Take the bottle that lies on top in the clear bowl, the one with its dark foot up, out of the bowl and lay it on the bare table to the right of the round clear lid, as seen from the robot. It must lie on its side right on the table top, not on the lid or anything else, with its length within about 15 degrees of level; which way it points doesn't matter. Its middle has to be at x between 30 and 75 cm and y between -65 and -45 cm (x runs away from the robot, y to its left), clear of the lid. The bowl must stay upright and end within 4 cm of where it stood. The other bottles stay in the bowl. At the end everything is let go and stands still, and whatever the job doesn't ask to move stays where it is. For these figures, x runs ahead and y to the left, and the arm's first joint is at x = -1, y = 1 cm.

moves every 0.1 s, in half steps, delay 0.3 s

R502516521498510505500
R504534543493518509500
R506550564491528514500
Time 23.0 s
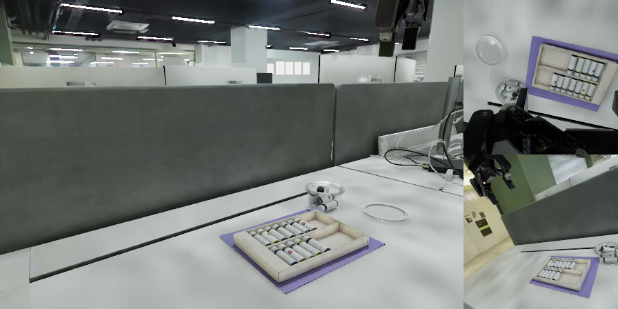C513 R575487382506598521425518437084e637410268

R508560581487534516500
R506556579489532515500
R501552584489532515500
R499552584487534516500
R499546578489532515500
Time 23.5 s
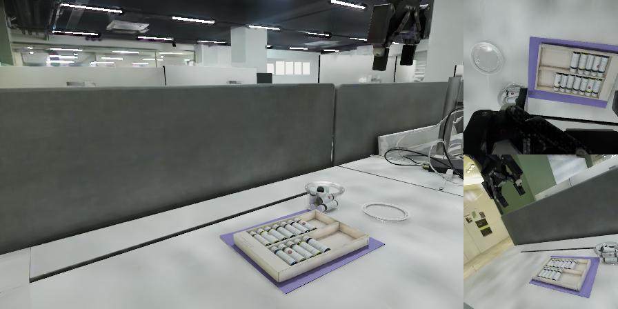C513 R577494389502599517417511445084e633408274

R498548582489534515500
R500550586489534515500
R500546582489532515500
R502550585489534515491
R500554588489534515491
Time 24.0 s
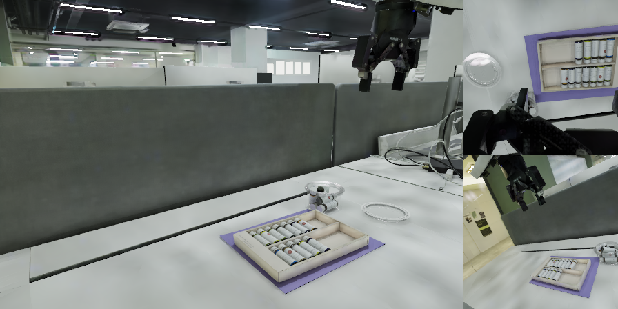C513 R578505401495599510407499462084e627406289

R500550582491532514494
R499552584491534514492
R500554588489534515492
R500550582491532514495
R502554585489532515492
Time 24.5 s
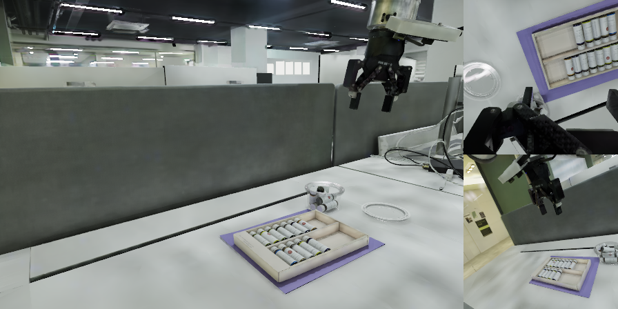C513 R579516415486599504402487483072e620407305

R500558588489534515492
R501552584490532513492
R500556588490532513491
R499558591489534515491
R499554584491532514495
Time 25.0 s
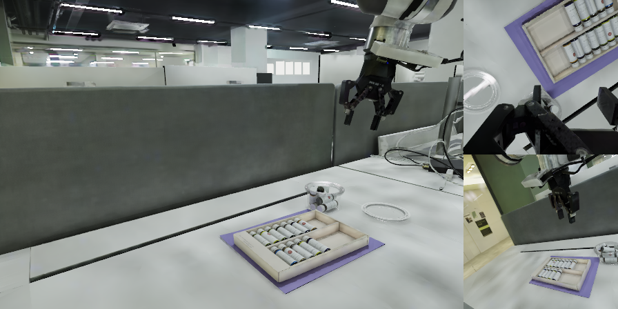C513 R580526427477597501403477504058e615411319

R500558586489534515492
R500562586489534515492
R497556581489532515494
R496560581489532515491
R492562583487534516491
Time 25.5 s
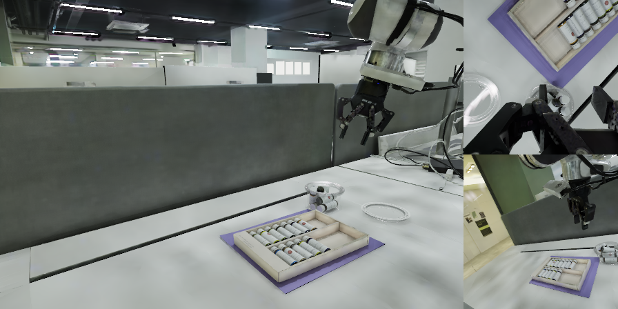C513 R580535438469595500407470522044e612418332

R490558577487530516494
R488562578486532519500
R486564579486532519500
R486558572486530519500
R483560567487524516500
